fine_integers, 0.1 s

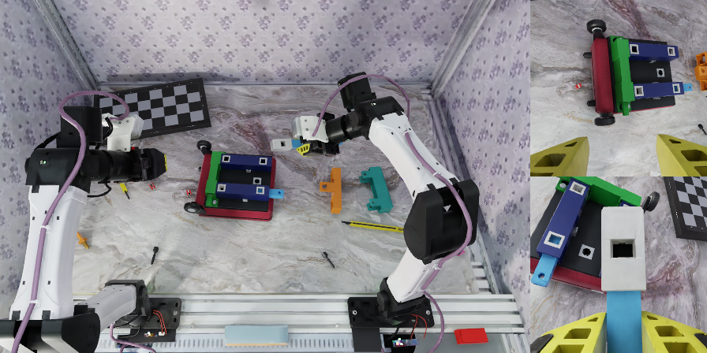R 355 -89 213, 14 73 -67, 93 13 34, 19. L 249 236 286, 50 -40 -77, -14 -91 39, 41. Camera -170 -2 953, 50 0 -86, 0 -100 0
35543,-8850,21313,-15541,-20636,-10382,1879,24922,23595,28615,26129,-448,7434,4112

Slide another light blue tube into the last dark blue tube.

35899,-12748,14621,-19620,-19164,-6686,512,23294,30962,25932,29481,114,7519,4174
